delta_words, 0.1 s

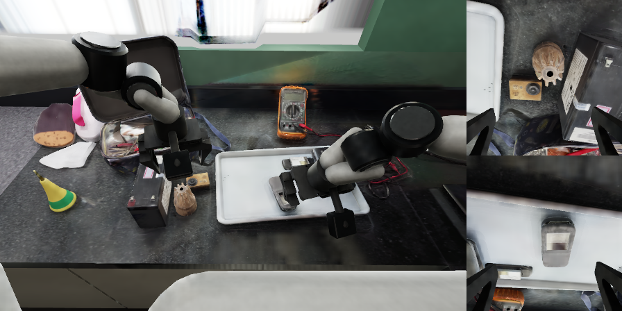R 164 431 303, -8 95 31, -97 0 -26, 88. L -113 371 330, 0 100 -1, -96 -1 -28, 88. Base. Camera 523, 0 72 69, 100 -1 0

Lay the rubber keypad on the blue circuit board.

R right 4 up 16 near 4 ccw 1 open 1 L right 0 open 2 B500500500
